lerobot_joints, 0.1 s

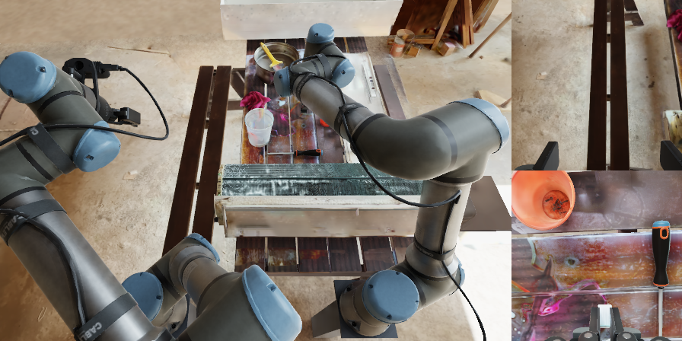R joints -67 -117 -81 -71 91 117, 665 -164 158, -1 0 -100, -100 7 1, 11. L joints -47 -54 -111 -84 72 40, 378 364 416, 48 -1 -88, -1 -100 0, 87. Camera -122 24 997, 52 0 -85, -1 -100 0
{"right_j1.pos": -66.9, "right_j2.pos": -116.8, "right_j3.pos": -81.5, "right_j4.pos": -70.6, "right_j5.pos": 91.2, "right_j6.pos": 116.7, "right_grip.pos": 13, "left_j1.pos": -46.5, "left_j2.pos": -54.3, "left_j3.pos": -110.6, "left_j4.pos": -84.3, "left_j5.pos": 72.2, "left_j6.pos": 40.2, "left_grip.pos": 100}

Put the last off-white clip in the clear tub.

{"right_j1.pos": -60.8, "right_j2.pos": -118.0, "right_j3.pos": -79.8, "right_j4.pos": -70.8, "right_j5.pos": 91.1, "right_j6.pos": 122.8, "right_grip.pos": 0, "left_j1.pos": -46.5, "left_j2.pos": -54.3, "left_j3.pos": -110.6, "left_j4.pos": -84.3, "left_j5.pos": 72.2, "left_j6.pos": 40.2, "left_grip.pos": 100}
